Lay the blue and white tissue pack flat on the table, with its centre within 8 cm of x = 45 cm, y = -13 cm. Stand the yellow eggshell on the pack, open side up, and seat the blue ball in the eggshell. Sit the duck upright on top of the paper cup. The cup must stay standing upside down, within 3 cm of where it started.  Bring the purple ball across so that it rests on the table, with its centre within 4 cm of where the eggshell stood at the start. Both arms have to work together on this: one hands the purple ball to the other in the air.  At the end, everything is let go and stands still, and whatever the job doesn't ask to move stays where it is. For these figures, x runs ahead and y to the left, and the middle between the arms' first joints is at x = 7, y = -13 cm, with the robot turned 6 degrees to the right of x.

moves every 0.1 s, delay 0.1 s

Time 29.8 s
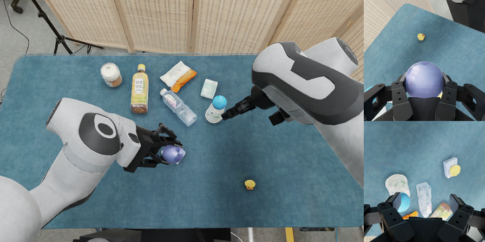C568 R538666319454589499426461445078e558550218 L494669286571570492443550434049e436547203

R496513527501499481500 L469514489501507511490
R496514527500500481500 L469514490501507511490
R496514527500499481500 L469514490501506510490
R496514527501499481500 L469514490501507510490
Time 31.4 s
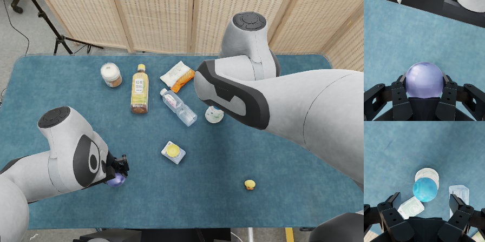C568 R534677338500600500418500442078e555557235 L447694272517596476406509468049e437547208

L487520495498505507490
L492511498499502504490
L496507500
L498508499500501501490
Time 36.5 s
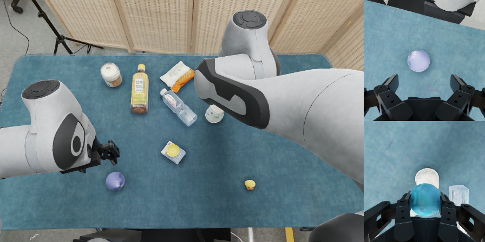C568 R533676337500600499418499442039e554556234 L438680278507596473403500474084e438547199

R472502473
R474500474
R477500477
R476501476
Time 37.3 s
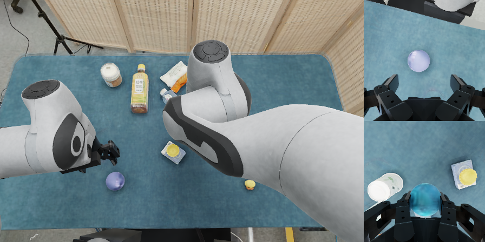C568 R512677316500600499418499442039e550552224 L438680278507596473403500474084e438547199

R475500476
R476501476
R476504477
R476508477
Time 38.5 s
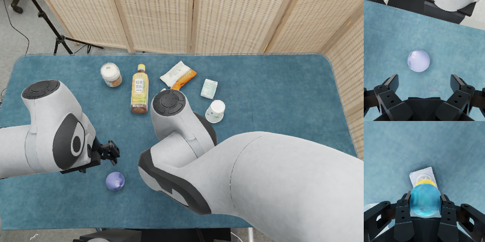C568 R492693297500600499418499442039e544554227 L438680278507596473403500474084e438547199

R500512501
R500511501
R500508501
R499507501
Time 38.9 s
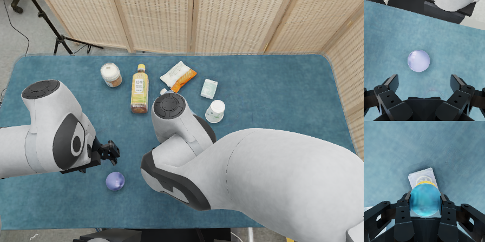C568 R493697297500600499418499442039e543555229 L438680278507596473403500474084e438547199

R500508501
R500508501
R500504501
hold
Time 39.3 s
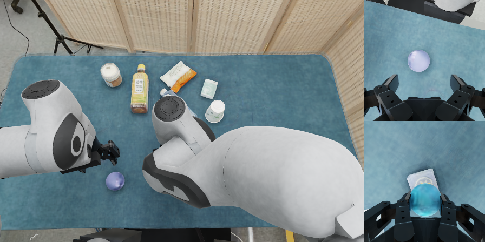C568 R493700297500600499418499443039e543556231 L438680278507596473403500474084e438547199

hold
hold
hold
R500500501501500499514
R500501501500500500508
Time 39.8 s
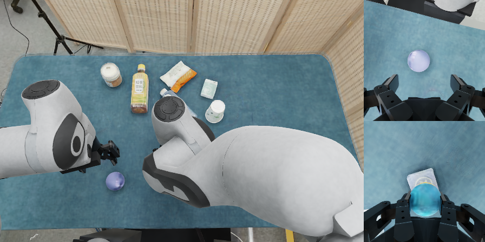C568 R492700297500600500418500443039e543556232 L438680278507596473403500474084e438547199

R500501500500500500519
R500501500500500500513
R499500500500500500518
R499499500500500500510
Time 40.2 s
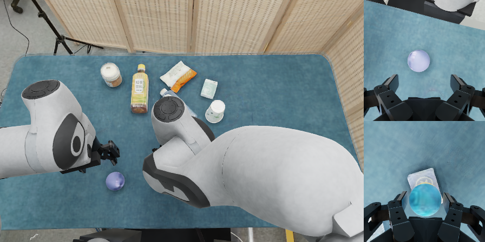C568 R492700298500600500418500443058e543556231 L438680278507596473403500474084e438547199

R502481500500500500509
R504463498
R516458492498500499500
R525470486
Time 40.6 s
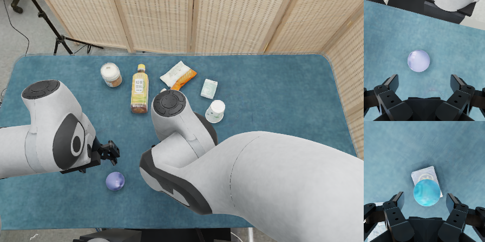C568 R494690298500600500418500443068e544553225 L438680278507596473403500474084e438547199

R532492486498500499500
R533501487
R532505485498500499500
R531505486
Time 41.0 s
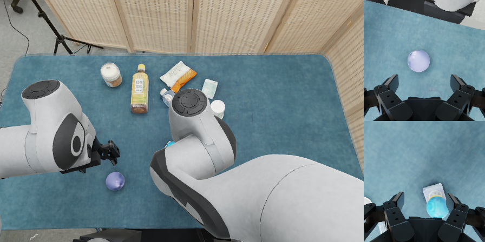C568 R507686292502600497418500443068e548549214 L438680278507596473403500474084e438547199

R531506487498500499500
R531507487
R532507486499500499500
R532506486
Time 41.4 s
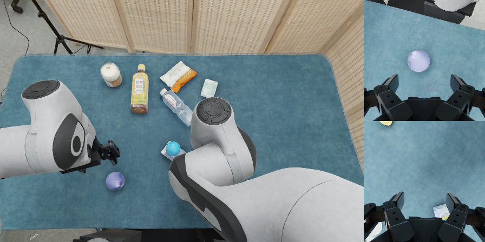C568 R520689287504600495418500443068e550548210 L438680278507596473403500474084e438547199

R531506486499499499500
R531506487498499499500
R532506488
R533506488499500499500
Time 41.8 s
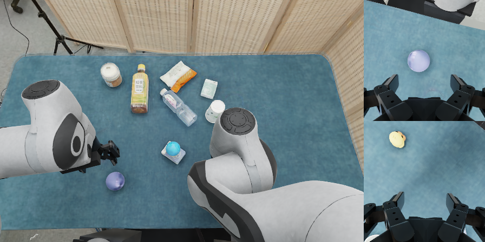C568 R533692281505600492418500442068e552547206 L438680278507596473403500474084e438547199

R533506487
R532506486499500499500
R529505488
R525503490499500499500
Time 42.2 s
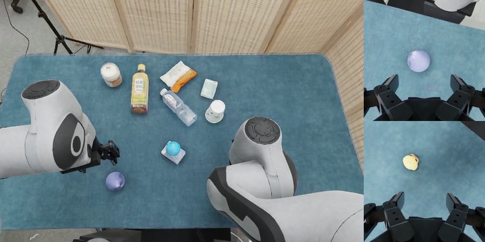C568 R546695276506599491418499443068e554547204 L438680278507596473403500474084e438547199

R519503492
R511501495
R509501496500499499500
R510501496
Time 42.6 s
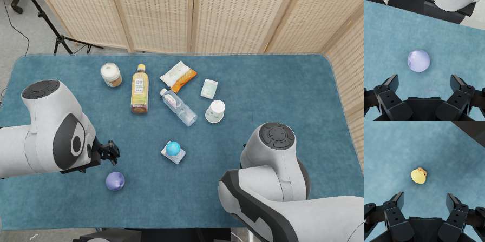C568 R553696273507599490418500443068e555547202 L438680278507596473403500474084e438547199

R512501495
R510501496
R507500497499500500500
R507501497
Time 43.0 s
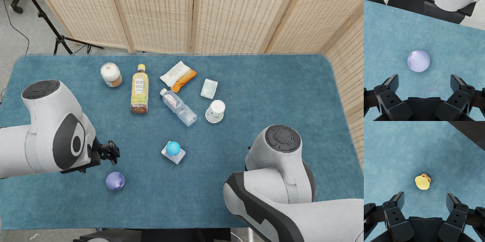C568 R557696272507599489418500443068e556547202 L438680278507596473403500474084e438547199

R507501497
R507501497
R504501498
R503500499
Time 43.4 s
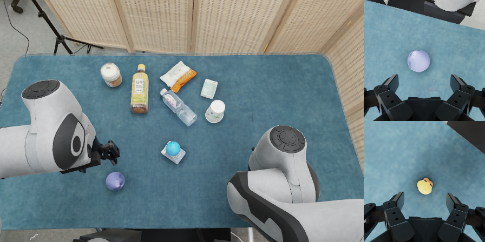C568 R559697271507599489418499443068e556547202 L438680278507596473403500474084e438547199

hold
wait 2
R501509498
R502518497
R502523497500500499483
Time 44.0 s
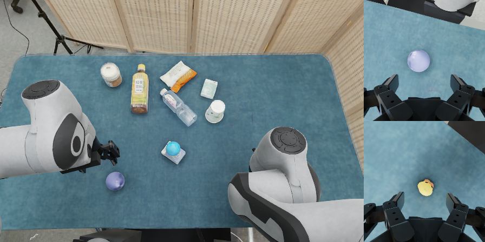C568 R560699270507599489418499442068e556547204 L438680278507596473403500474084e438547199

R502520498500500499483
R501514500500500500486
R500512500500500500495
R500508500500500500460
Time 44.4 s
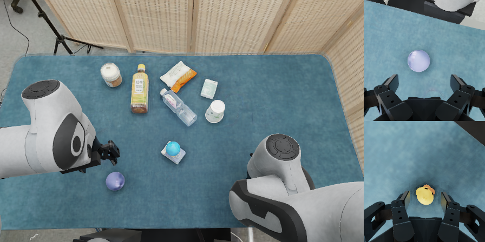C568 R561706269508599488418500442051e558549214 L438680278507596473403500474084e438547199

R500505500500500500460
R501501501500500500460
R501501501500500500461
R500501501500500500470
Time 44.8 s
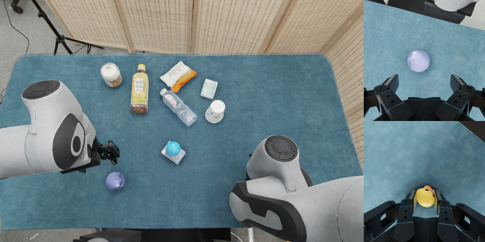C568 R561708269508599489418500442026e558549216 L438680278507596473403500474084e438547199

R500501500500500500477
R500492500500500500476
R500483500500501500476
R499468500
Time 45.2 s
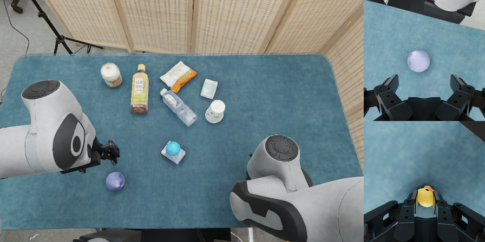C568 R561706269508599489418500442024e558549213 L438680278507596473403500474084e438547199

R498462498
R498476498
R499494498
R499505499
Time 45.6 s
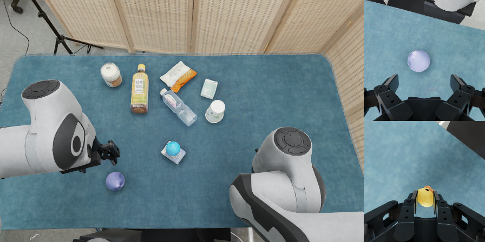C568 R561695269508599489418500443024e556547197 L438680278507596473403500474084e438547199

R499502500
hold
hold
hold
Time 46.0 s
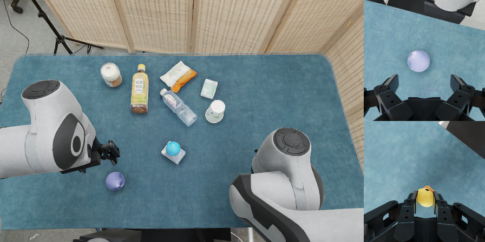C568 R561695269508599489418500443024e556547199 L438680278507596473403500474084e438547199

hold
R495493510
R491486521
R488480529
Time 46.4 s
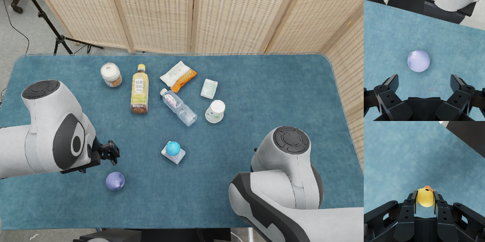C568 R560694272508599489418500443024e556547199 L438680278507596473403500474084e438547199

R489482527
R490486525
R490487526
R489487528
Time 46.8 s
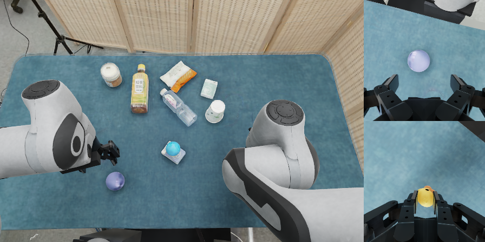C568 R555686283508599489418500443024e555547201 L438680278507596473403500474084e438547199

R488488529
R488491529
R488493529
R488495530
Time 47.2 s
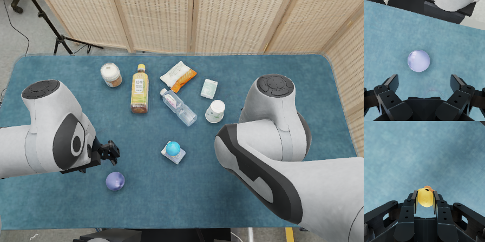C568 R550681295507599489418500443024e555548208 L438680278507596473403500474084e438547199

R489496531
R489497531
R490498531
R489498531
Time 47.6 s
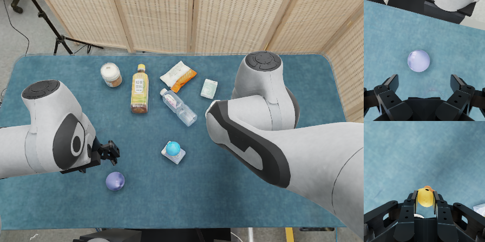C568 R545679308507599489418499443024e555550218 L438680278507596473403500474084e438547199

R489498531
R489498531
R489497531
R489499532
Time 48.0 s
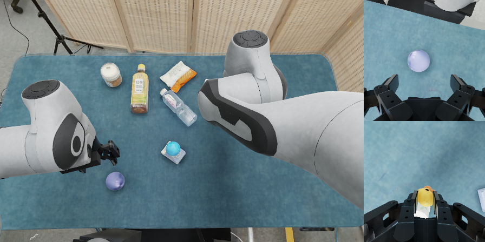C568 R539678320507599489418499443023e554553228 L438680278507596473403500474084e438547199

R490501531
R495502519
R496506515
R496508515
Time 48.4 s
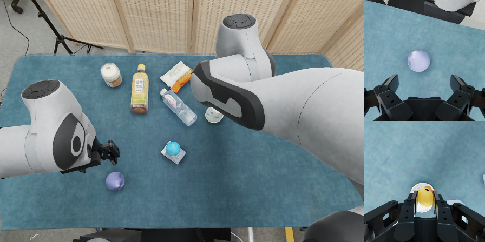C568 R535679330507599488418499443023e553558237 L438680278507596473403500474084e438547199

R494511519
R498508511
R502507504
R502507501
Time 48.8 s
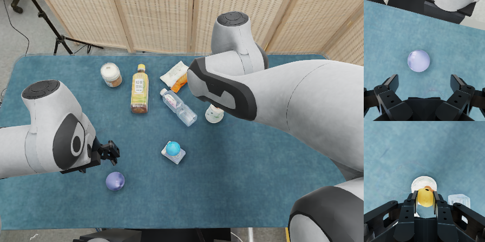C568 R533682335507599488418499443023e553561242 L438680278507596473403500474084e438547199

R501511502
R501511503
R501508503
R501507503
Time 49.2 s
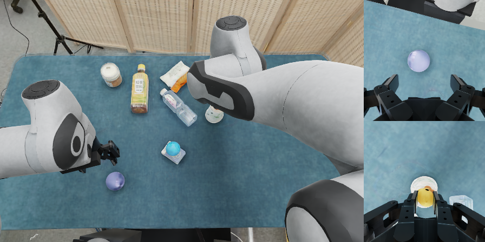C568 R533686336507599488418499443023e553562244 L438680278507596473403500474084e438547199

R501507503
R501508503
R502504503
R502501502
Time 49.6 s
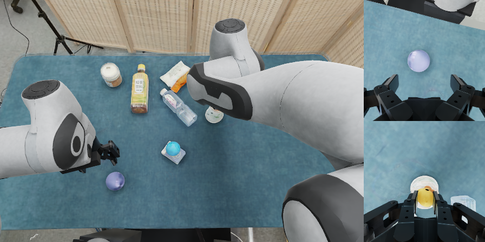C568 R533688336507599488418499443023e553563245 L438680278507596473403500474084e438547199

R502501502
R502501501
hold
hold
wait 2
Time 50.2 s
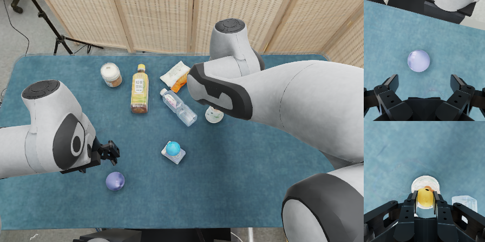C568 R533688336507599488418499443023e553563245 L438680278507596473403500474084e438547199

hold
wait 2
R500501500500500500514
R500501500500500500509
R500501500500500500519
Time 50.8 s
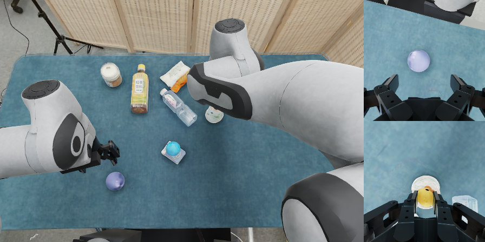C568 R533688337508599488418500443026e553563245 L438680278507596473403500474084e438547199

R500501500500500500512
R499499500500500500517
R499498500500500500509
R499485501500500500507
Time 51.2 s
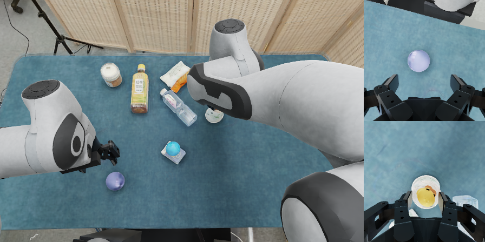C568 R533689337508599488418500443047e553563245 L438680278507596473403500474084e438547199

R499473502
R497456503
R494450503
R496470502
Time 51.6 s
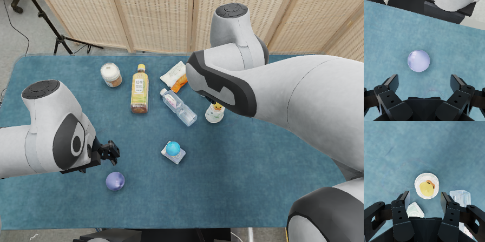C568 R532675338508599489418501443051e553561241 L438680278507596473403500474084e438547199

R499493499
R500509498
R500504500
R500497500
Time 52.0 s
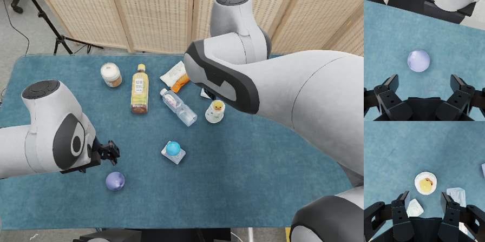C568 R532671339508599488418500443051e552559240 L438680278507596473403500474084e438547199

R500498499
hold
hold
hold
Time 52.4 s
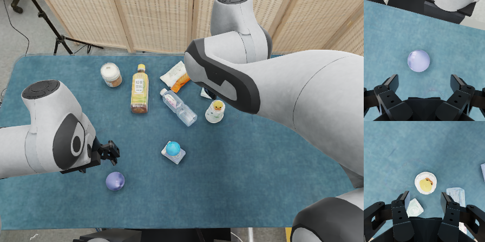C568 R532671339508599488418500443051e552559239 L438680278507596473403500474084e438547199

hold
hold
hold
hold
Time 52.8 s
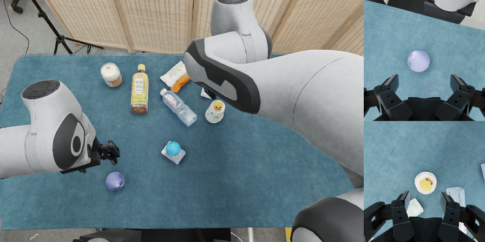C568 R532671339508599488418500443051e553559239 L438680278507596473403500474084e438547199

hold
hold
hold
hold
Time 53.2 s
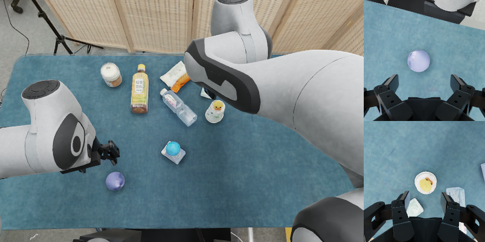C568 R532671339508599488418500443051e553559239 L438680278507596473403500474084e438547199

hold
hold
hold
hold
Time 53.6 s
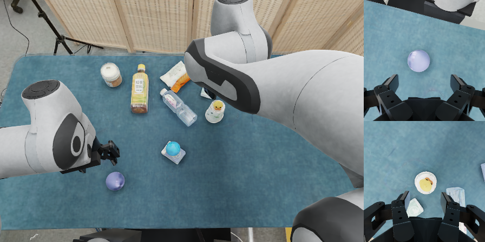C568 R532671339508599488418500443051e553559239 L438680278507596473403500474084e438547199

done
